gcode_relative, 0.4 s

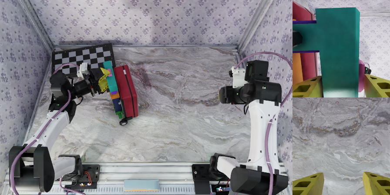R 242 -334 257, 47 1 -88, 2 -100 0, 45. L 316 150 284, 49 -87 -2, 3 -1 100, 44. Camera -170 -2 953, 50 0 -86, 0 -100 0

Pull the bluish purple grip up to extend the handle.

T1 G91 G1 X0.0 Y0.0 Z0.0 A0.0 B0.0 C0.0 S45.0
T2 G91 G1 X1.2 Y-0.7 Z-1.6 A0.0 B1.2 C-0.1 S21.6
